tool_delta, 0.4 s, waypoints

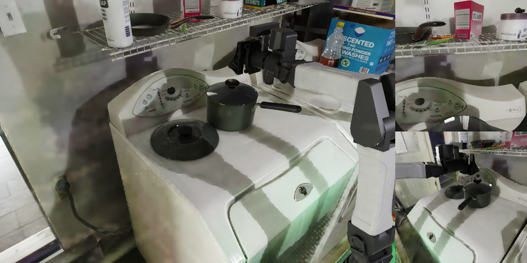R 135 342 868, -54 7 84, 84 0 54, 57. Camera 583, 0 58 81, 100 0 0

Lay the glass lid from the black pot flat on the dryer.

R454503454500495501517
